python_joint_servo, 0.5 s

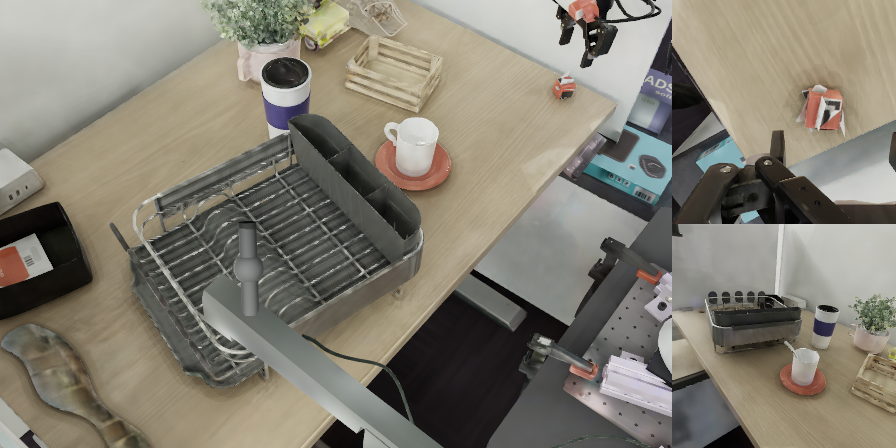R joints -10 29 -33 -113 22 135 62, 453 -403 104, -1 1 -100, 87 -49 -2, 70. Camera 102 780 988, 38 -50 -78, -78 -63 2
arm.servo_j([-0.178, 0.506, -0.578, -1.980, 0.380, 2.364, 1.077])
arm.gripper.move(0.070)

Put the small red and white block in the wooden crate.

arm.servo_j([-0.189, 0.544, -0.559, -1.983, 0.410, 2.414, 1.066])
